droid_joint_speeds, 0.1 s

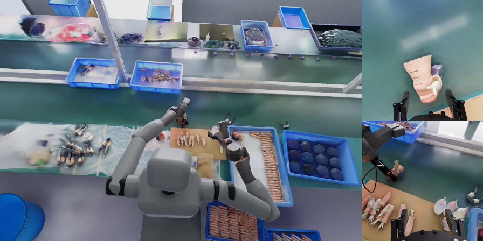R joints -27 59 14 -131 60 40 -7, 423 -258 159, 76 31 -57, 37 -93 0, 69. L joints -72 -10 87 -30 -113 57 38, 569 -37 -2, 23 -9 -97, -34 -94 0, 69. Camera -167 -36 1328, 49 0 -87, 5 -100 2

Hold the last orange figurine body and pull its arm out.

[0.20, 0.18, -0.29, 0.10, -0.14, -0.18, 0.20, 0.00, 0.00, 0.00, 0.00, 0.01, -0.01, 0.01, 0.00, 0.60]
